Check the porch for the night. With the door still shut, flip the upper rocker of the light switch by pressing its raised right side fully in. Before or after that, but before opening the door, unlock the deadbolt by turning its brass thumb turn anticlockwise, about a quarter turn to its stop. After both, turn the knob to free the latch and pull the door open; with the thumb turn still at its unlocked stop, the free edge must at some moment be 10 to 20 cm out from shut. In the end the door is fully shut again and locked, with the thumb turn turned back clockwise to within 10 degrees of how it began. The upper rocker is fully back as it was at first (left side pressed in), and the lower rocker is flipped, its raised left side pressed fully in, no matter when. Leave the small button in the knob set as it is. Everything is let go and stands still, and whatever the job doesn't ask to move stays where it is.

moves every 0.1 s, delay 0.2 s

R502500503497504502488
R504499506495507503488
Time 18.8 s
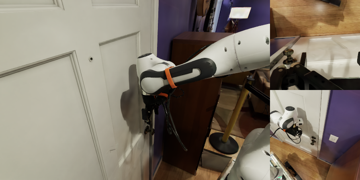C530 R519634395512599493445501416088e603536325

R509498516487517508477
R514497525481525512488
R522494540472536517476
R527492552466543520485
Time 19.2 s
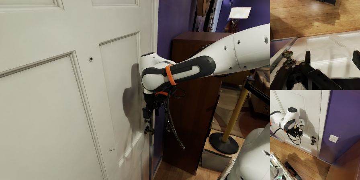C530 R521634396507599486438494422071e603536327

R531489565462548523475
R532489574460550525483
R531489581460551526478
R529489585460551526487
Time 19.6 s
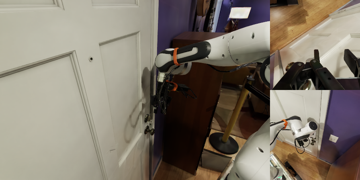C530 R530633410474588460416459465044e602537335

R527489587460550525476
R526489588459550525485
R525489587458550525476
R525489586458550525482
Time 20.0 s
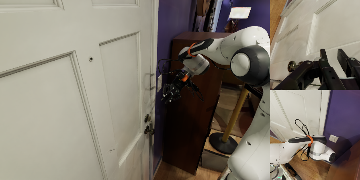C530 R542630434429556458431435531023e601541352

R523489582458550526488
R522488578458550526500
R518488569460548526500
R516490562462546524500
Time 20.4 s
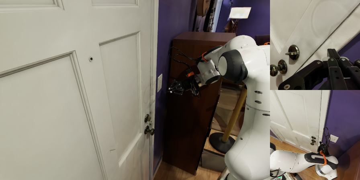C530 R549628459403522490479446582001e601546366

R511492551467540520500
R507493542471535517500
R501492529477526513500
R497491520482520510500
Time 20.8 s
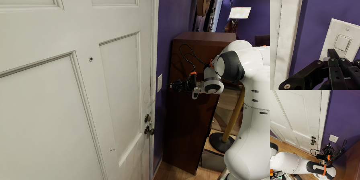C530 R554627479405502531530478593001e601548368

R495491511488512507500
R495492506493508504500
R497494503495505503500
R498496501496504502500
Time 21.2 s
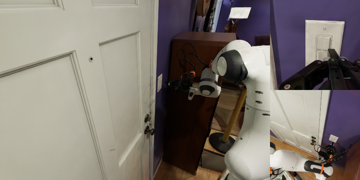C530 R553626487412499547547496588001e600546366

R499496500497503501500
R499496499497502501500
R500496498498502501500
R500496498498502501500
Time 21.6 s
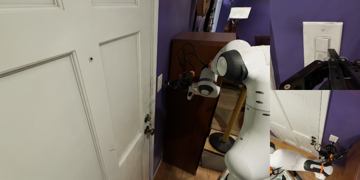C530 R552625488413499549549498587001e600546365

R500496498498502501500
R499496498
R499496498
R499497498
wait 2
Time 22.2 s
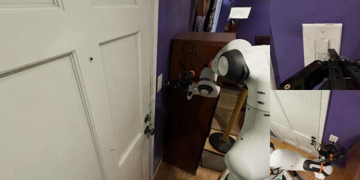C530 R552624488414499550550499586001e600546364

hold
hold
hold
hold
